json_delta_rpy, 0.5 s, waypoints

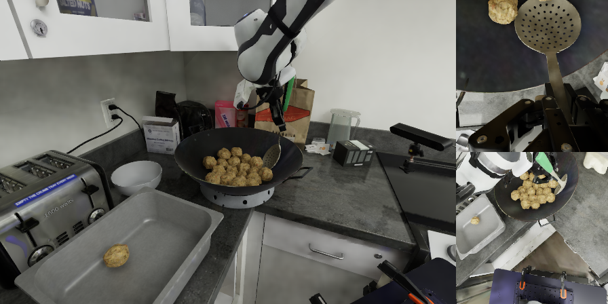R 594 -109 234, -2 -44 -90, 81 -54 25, 18. Camera 47 362 492, 80 -39 -46, -44 -90 1

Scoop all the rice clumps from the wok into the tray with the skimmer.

{"arm": {"position": {"x": -5.4, "y": 10.5, "z": -4.1}, "rotation": {"roll": 8.5, "pitch": 6.9, "yaw": 1.3}, "grip": 0.00}}
